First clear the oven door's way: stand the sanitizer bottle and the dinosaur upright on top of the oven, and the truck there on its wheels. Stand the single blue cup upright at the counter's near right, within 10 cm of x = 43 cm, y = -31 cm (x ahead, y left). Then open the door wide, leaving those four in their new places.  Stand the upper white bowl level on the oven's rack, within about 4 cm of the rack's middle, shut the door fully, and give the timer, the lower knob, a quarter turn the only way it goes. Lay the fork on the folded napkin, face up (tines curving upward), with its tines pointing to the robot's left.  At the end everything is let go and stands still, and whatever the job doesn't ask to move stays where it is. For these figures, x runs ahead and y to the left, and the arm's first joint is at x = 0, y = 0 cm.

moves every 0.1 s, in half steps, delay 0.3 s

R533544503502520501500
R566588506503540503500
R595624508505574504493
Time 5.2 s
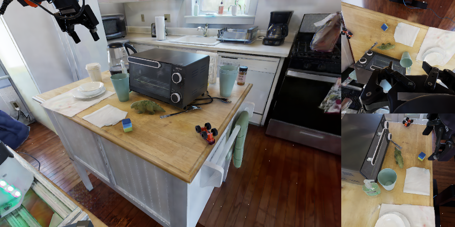C533 R424524412519597518408512536088e363440295

R611644511504600506493
R611644516504616506491
R607638521506624506500
R610632526508626507494
R615626534510628508500
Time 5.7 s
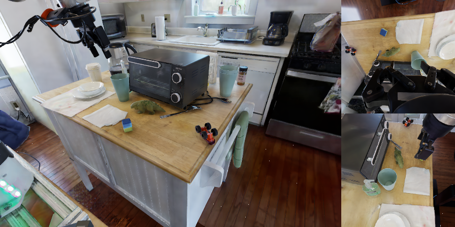C533 R438544411522597511433507574081e368437309

R615634536508610507495
R612646537508594507500
R579610534505560504500
R550570528503534503500
R530528523503516499500
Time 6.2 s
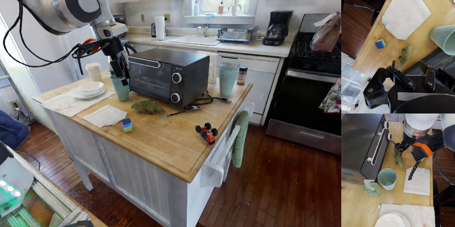C533 R455565412522597499496502600073e385436330

R519498517501508496500
R517488512502504494500
R513488507
R509492503
R504496499
